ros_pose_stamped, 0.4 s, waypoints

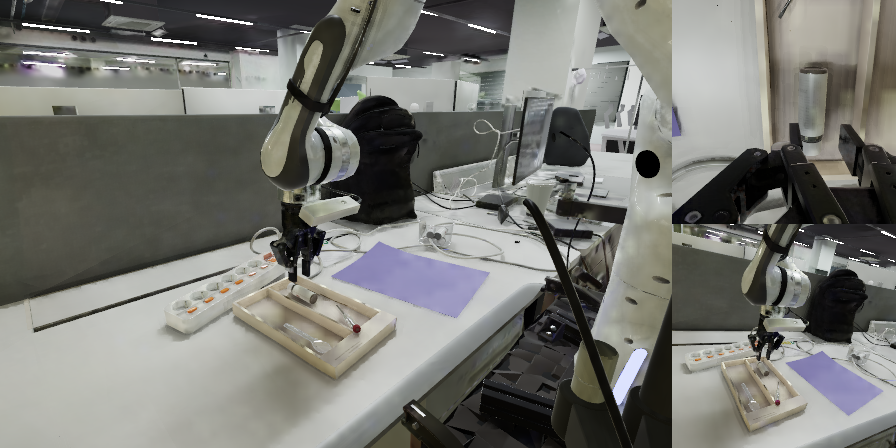R 563 97 65, 2 1 -100, -8 100 1, 35. Camera -6 516 407, 70 -65 -31, -68 -73 0
pose: {position: {x: 0.5627, y: 0.0972, z: 0.0654}, orientation: {x: -0.038, y: 0.999, z: 0.006, w: 0.008}}
gripper: {position: 0.0349}

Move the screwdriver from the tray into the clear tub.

pose: {position: {x: 0.4335, y: 0.0942, z: 0.1109}, orientation: {x: 0.210, y: 0.975, z: -0.014, w: 0.068}}
gripper: {position: 0.0222}
